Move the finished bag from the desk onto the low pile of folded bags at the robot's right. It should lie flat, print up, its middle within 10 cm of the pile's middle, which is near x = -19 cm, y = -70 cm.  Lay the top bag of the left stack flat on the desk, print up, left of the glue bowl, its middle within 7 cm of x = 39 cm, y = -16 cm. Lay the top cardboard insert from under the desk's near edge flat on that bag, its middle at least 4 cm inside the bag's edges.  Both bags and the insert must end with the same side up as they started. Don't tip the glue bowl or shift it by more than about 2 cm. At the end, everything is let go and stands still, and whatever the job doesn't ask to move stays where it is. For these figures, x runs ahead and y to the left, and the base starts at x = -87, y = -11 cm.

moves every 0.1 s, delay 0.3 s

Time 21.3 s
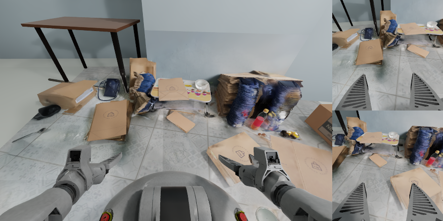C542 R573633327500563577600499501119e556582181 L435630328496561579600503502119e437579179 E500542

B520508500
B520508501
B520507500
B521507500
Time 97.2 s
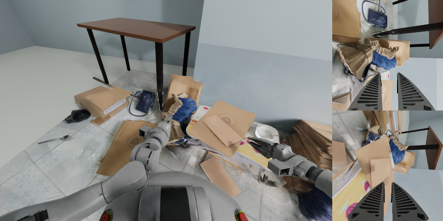C542 R614649358469540586486408537019e611585216 L506640385528540587512408538043e415593267 E500541

R497503496
R498501498
R499501498
R499501498
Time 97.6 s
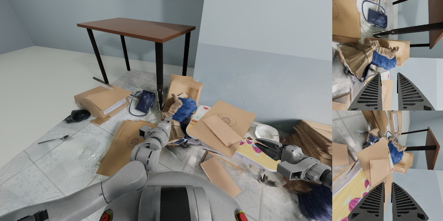C542 R615644353469541586486409538019e613581209 L506640385528540587512408538043e415593267 E500541

R499501498
hold
hold
hold
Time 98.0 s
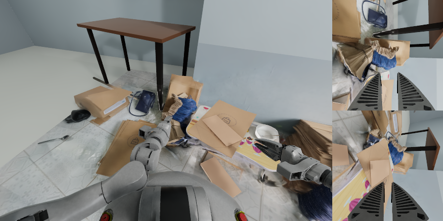C542 R615645352468541586486409539019e613581209 L506640385528540587512408538043e415593267 E500541

hold
hold
hold
hold
